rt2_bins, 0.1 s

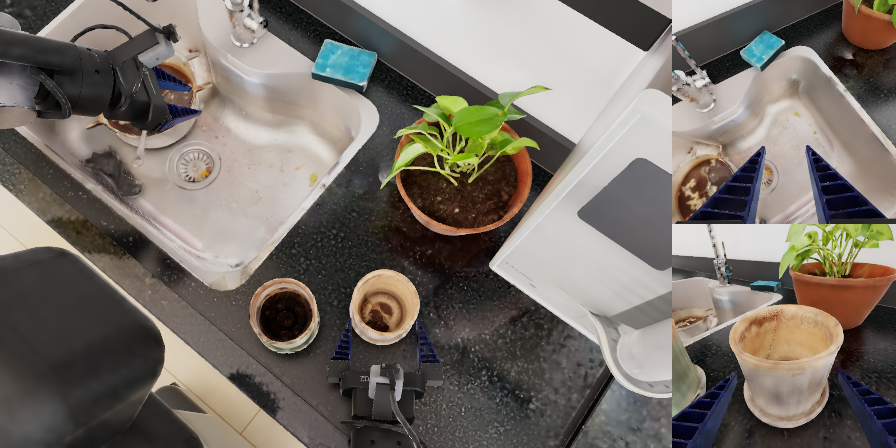R 342 -187 53, 79 59 -19, 60 -80 1, 102. L 410 241 172, 63 -31 -71, -47 -88 -4, 42. Camera 174 -227 971, 26 21 -94, 62 -78 0

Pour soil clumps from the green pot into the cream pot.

0 119 120 132 128 128 128 0 122 110 125 134 135 116 152
